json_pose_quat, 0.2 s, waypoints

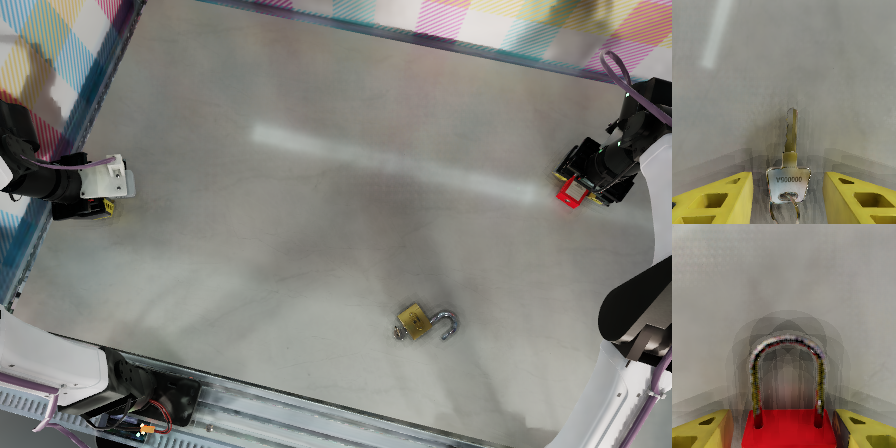R 519 -353 13, 11 -5 -99, -43 -90 0, 47. L 296 470 19, 20 -12 -97, -91 -39 -14, 33. Camera 142 16 748, 26 6 -96, 23 -97 1
{"right": {"position": [0.519, -0.353, 0.013], "rotation": [0.014, 0.974, -0.219, 0.058], "gripper": 0.047}, "left": {"position": [0.296, 0.470, 0.019], "rotation": [0.005, -0.824, 0.554, -0.119], "gripper": 0.033}}

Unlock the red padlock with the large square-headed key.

{"right": {"position": [0.517, -0.355, 0.015], "rotation": [0.014, 0.973, -0.223, 0.058], "gripper": 0.004}, "left": {"position": [0.297, 0.469, 0.012], "rotation": [0.005, -0.822, 0.556, -0.120], "gripper": 0.034}}
